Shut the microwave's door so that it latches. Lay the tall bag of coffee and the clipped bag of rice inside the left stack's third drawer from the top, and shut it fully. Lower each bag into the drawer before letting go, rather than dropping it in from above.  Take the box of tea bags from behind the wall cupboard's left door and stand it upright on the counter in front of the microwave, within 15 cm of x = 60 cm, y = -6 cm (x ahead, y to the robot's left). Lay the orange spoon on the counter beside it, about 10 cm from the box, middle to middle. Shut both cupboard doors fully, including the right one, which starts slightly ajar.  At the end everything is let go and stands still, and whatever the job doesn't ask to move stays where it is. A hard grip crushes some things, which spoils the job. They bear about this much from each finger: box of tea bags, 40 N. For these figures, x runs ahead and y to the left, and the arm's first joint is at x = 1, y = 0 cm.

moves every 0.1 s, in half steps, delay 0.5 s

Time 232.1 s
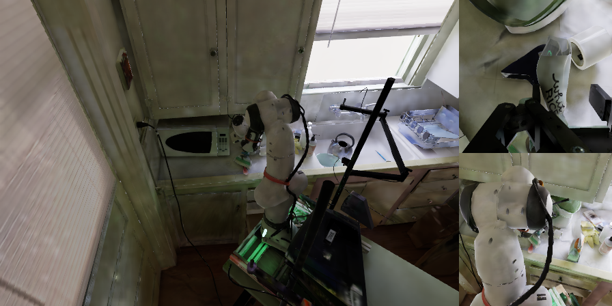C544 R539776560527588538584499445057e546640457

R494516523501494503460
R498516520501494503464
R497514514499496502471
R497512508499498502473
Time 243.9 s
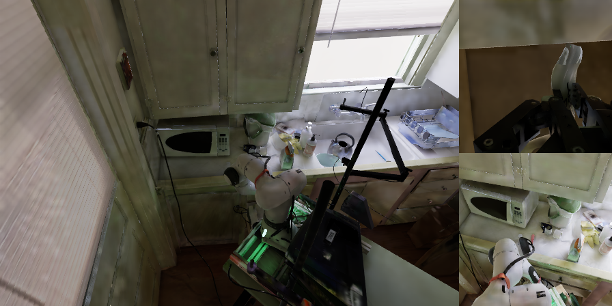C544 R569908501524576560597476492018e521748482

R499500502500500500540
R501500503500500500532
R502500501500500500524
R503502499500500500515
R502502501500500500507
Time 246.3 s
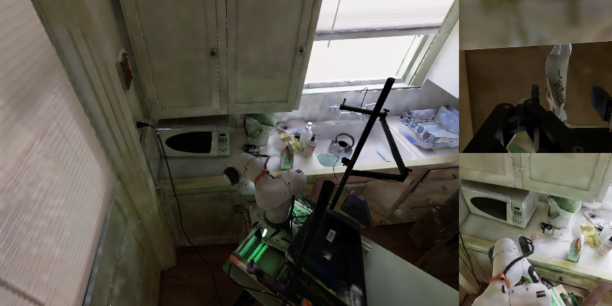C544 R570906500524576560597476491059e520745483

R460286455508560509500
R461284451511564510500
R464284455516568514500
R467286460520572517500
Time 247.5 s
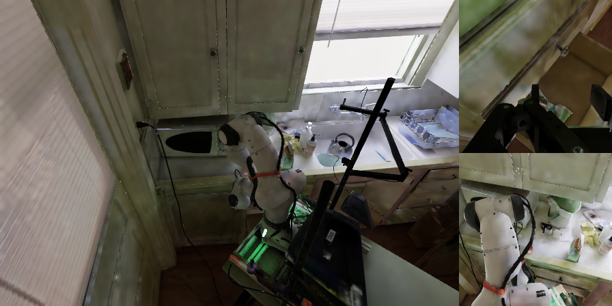C544 R555836491554571545566497425059e518674478

R550318552546588564500
R553324562548584566500
R556332567546580570500
R558338574548578573500
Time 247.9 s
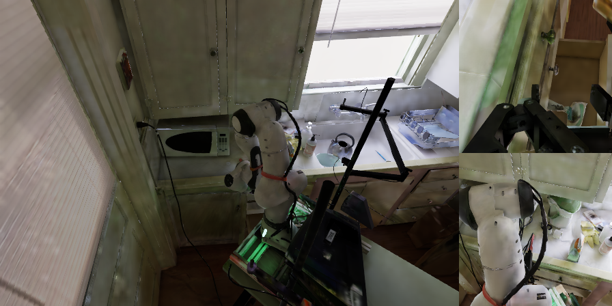C544 R557809494560572534526522406059e535648462

R563350578546574576500
R567360579548570579500
R575376586548568579500
R582384595548568579500
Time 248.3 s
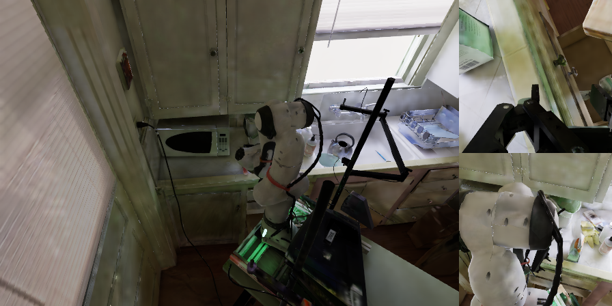C544 R567785504554581525473544414059e556632437

R589400607544566576500e575520466
R594414617540564570500
R579434611534552557500
R567446602527542547500
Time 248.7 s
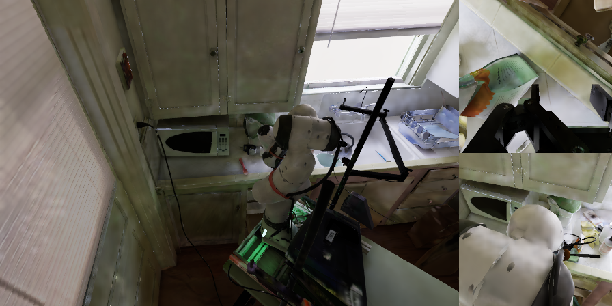C544 R579766515533591525427542446059e570631413

R543462575518524527500
R527472553513512513500
R517476539509504503500
R513480532508500501500
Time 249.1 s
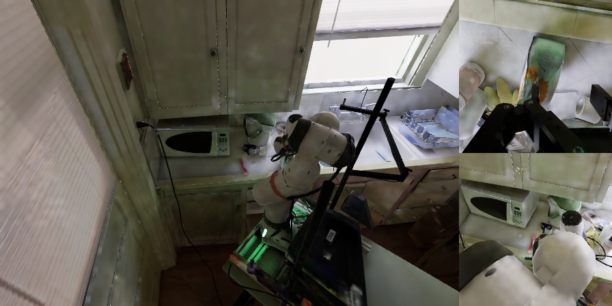C544 R593754526509593536402515485059e579634405

R515480530506500500500
R515480530507500498500
R515482526505500497500
R511490516
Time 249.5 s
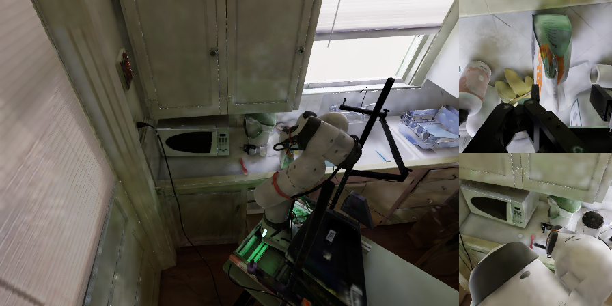C544 R598750534500591542400500500059e586635408

R506498508
hold
hold
hold
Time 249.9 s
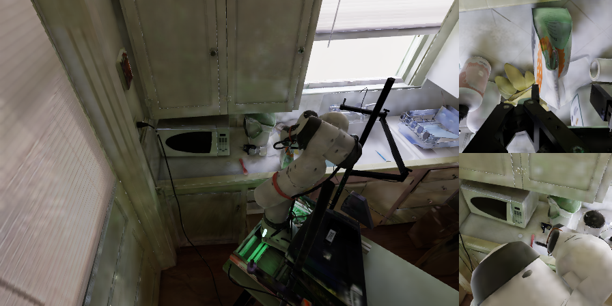C544 R599749536499590544400499500059e586635408

hold
hold
hold
R499520502501498503500
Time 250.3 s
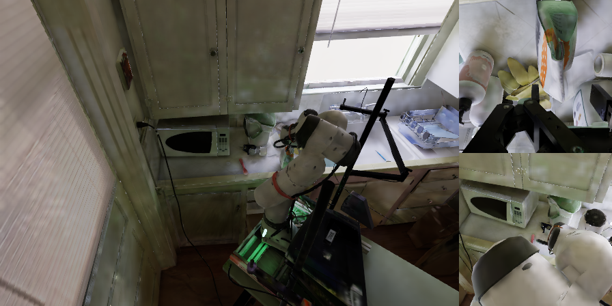C544 R600748538500590544400500500059e586635410

R501542504
R498562506
R496574505
R494576504
R494574504
R497550503
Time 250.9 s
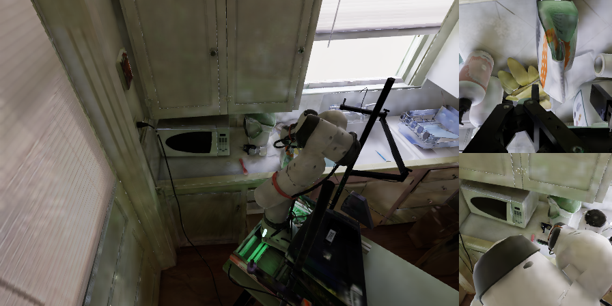C544 R600749538500589545400500500059e586635411

R498530499
R499512497499498496460
R501504498501498498460
R499502497501500498460
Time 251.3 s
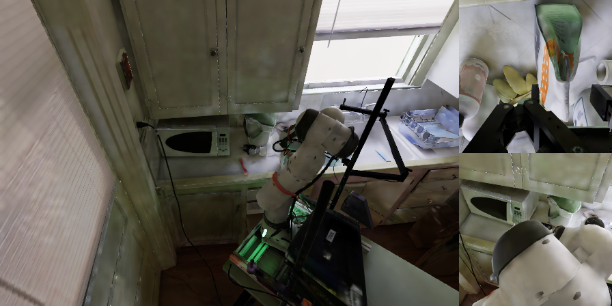C544 R600758539498589545400498499059e587635420

R497502497500500500460
R497502497500500500462
R497502497500500500471
R495502496500500500479
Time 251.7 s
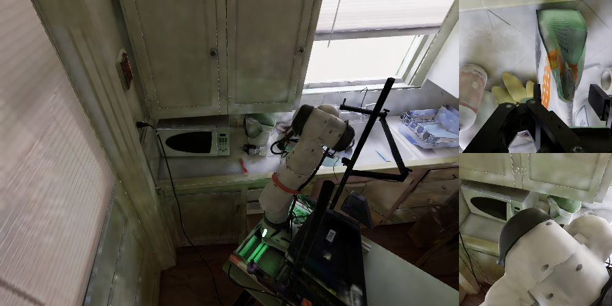C544 R600763540499590545400500499056e586634427

R497502497500500500483
R497502497500500500483
R497502497500500500483
R497502497
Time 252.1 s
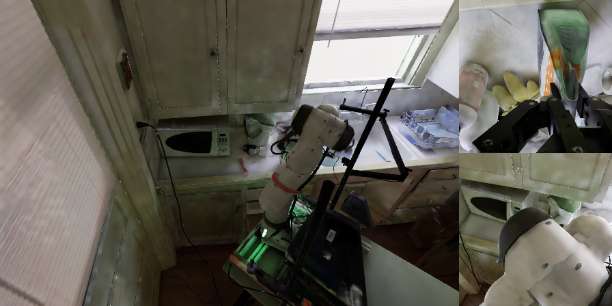C544 R600763540500589545400500499019e586634427

R497502497
R497502497
R497502497
R497502497
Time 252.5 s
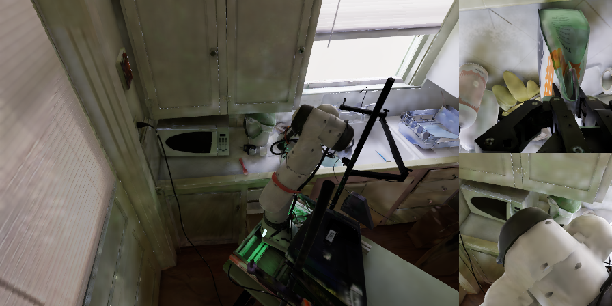C544 R600763540500589545400501499016e585634427

R497502497
hold
hold
hold
hold
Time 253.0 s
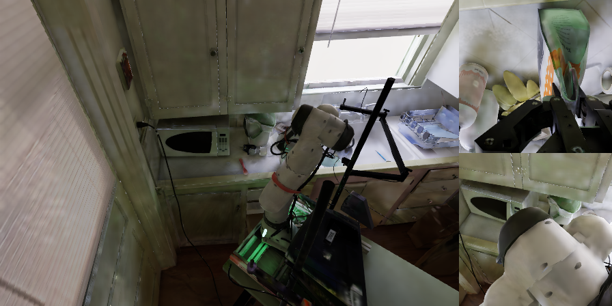C544 R600763540500589545400501499016e585634427

R501480492
R501456485
R496440475494496498490
R493424477494492498490
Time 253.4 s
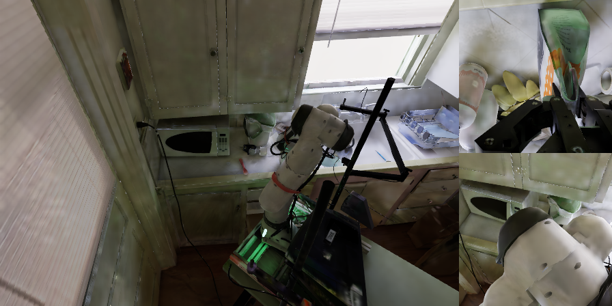C544 R599763540500589545400501499016e585634427

R477420467491484497490
R461418458489478494490
R433430436481468487490
R412440416475460479490
R390462398470452471490
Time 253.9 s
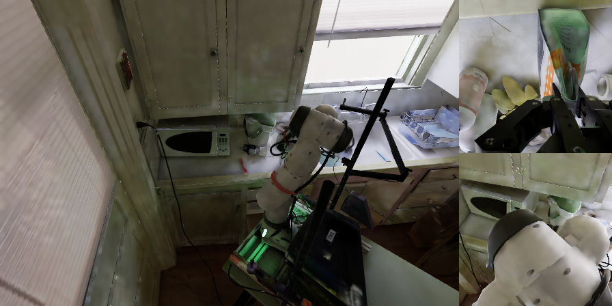C544 R598761535501591541400503497016e583633422

R381476389467446466490
R381498389468444462490
R383512394471442461490
R391532409477442463490
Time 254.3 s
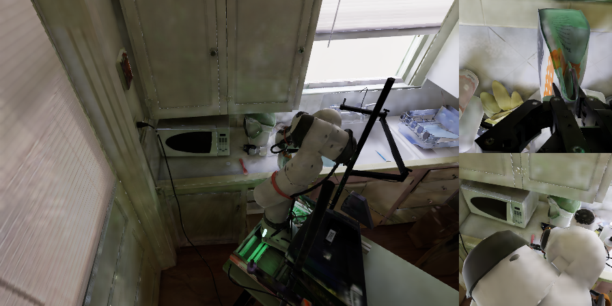C544 R591755527502595531402508483016e582634410

R396544426481442462490
R407564444485438463490
R413582458487434462490
R423608472487428462490
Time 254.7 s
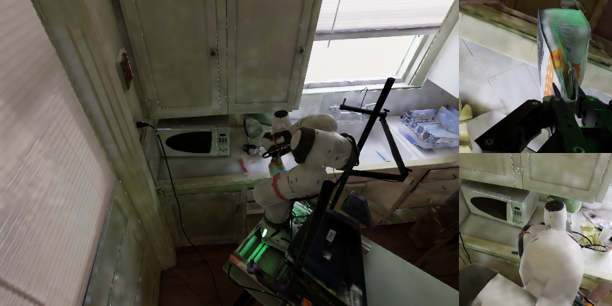C544 R571757510513598513413517453016e580635400

R425630484489422465490
R435650485486416466490
R444666486482412467490
R453676484478410472490
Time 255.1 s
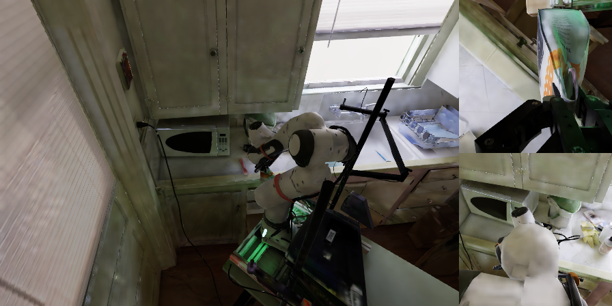C544 R555767495527596507437524426016e577634405

R458684486475410473490
R468692483470410477490
R470696484469408479490
R473700487470408484490
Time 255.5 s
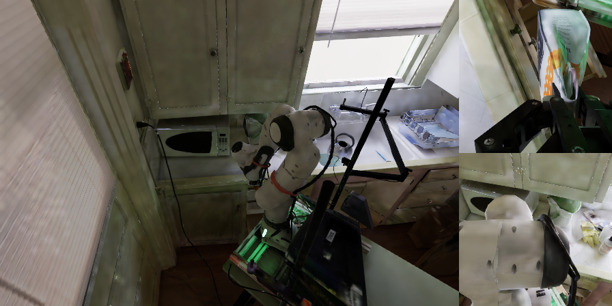C544 R546785487540591515478526406016e561631426

R477704486470410488490
R481706487472410491490
R485708489472412495490e386720578
R490708499478412497490
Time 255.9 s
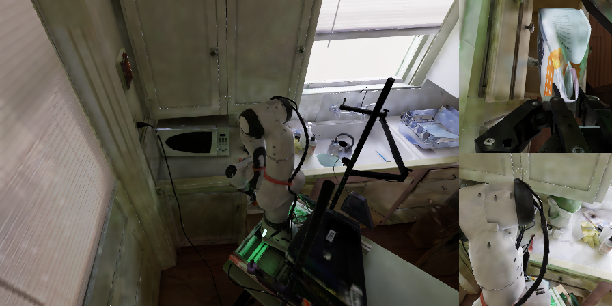C544 R543810478542588522527511404016e536642453

R492706510483414501490
R495694528492420504490
R497680541496426505490
R502662564504434506490
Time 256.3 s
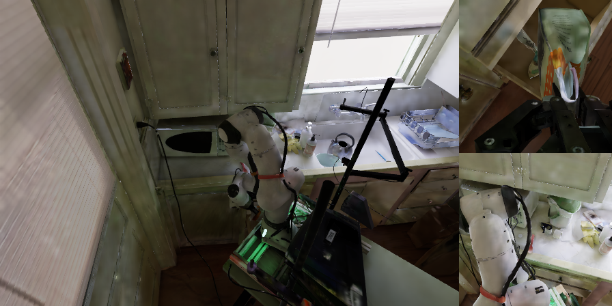C544 R543836470537590524569491428016e515667471

R505646582509438505490e508646515
R509642613518442502490e518642510
R518644637525444500490
R523634647532450498490
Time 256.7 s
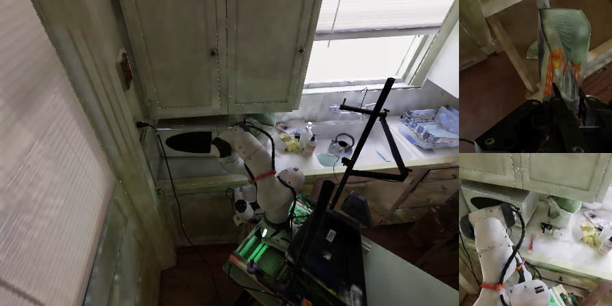C544 R545863466527593526592483465016e506696479

R524626645536456499490
R517600626534466501490
R508578608529474501490
R500558595522480503490
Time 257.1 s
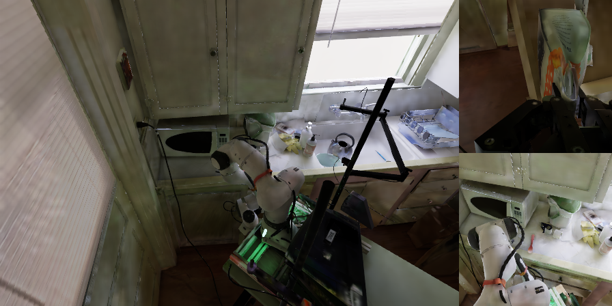C544 R547884472516593533599485493016e505718480

R494548587518482504490
R491536579515486505490
R489524577515488505490
R486512569511490504490
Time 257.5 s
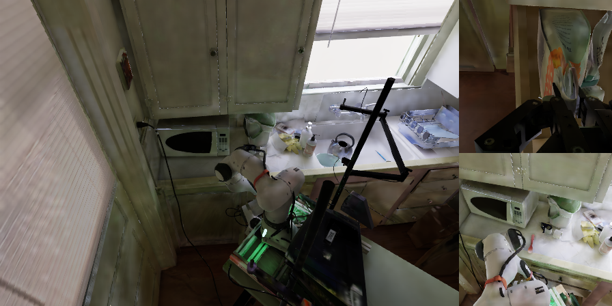C544 R553900486510587548598484508016e509736479

R484508562511490506490
R484502556509490505490
R482500553509492505490
R483500551509492503490
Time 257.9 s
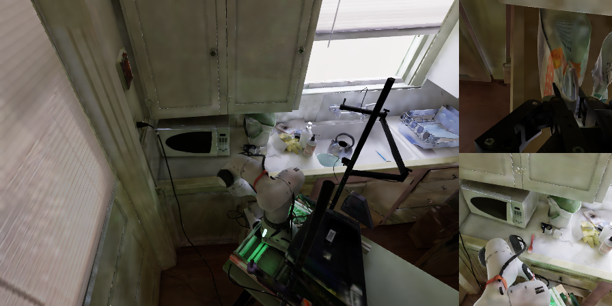C544 R555907491507585553598484512016e511744477

R483500551509492503490
R487498544508494503490
R492496529506496502490
R497496514
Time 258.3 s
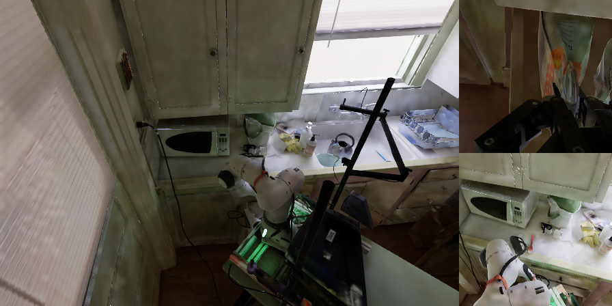C544 R555909493507584554598484512016e512746477

R499496502
R501496496
R501496496
R501496496
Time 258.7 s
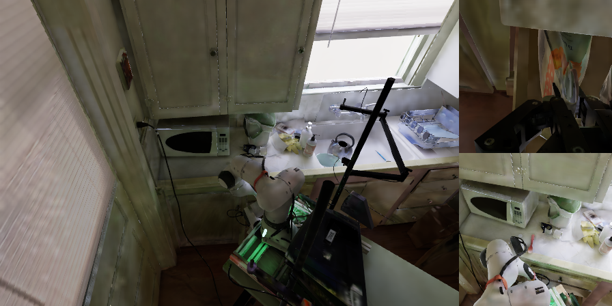C544 R553909498504583556598486514016e513746477

R499496497
R499496497
R499496497
R499496497
